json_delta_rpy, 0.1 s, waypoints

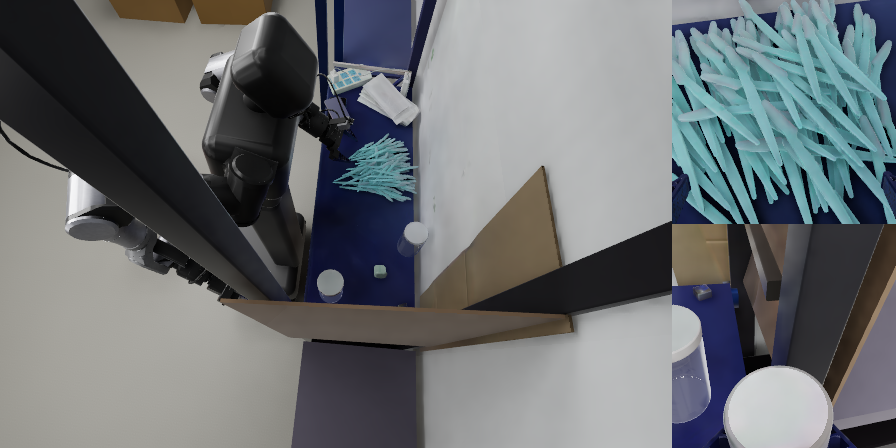R 15 -399 245, 88 -27 -38, -25 -96 12, 39. L 239 217 113, 80 -13 -58, -15 -99 0, 103. Camera 235 -549 1176, -3 39 -92, 100 8 0

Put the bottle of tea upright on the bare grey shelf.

{"right": {"position": {"x": -5.0, "y": -37.3, "z": -0.9}, "rotation": {"roll": -0.6, "pitch": -0.5, "yaw": 1.9}, "grip": 0.00}}
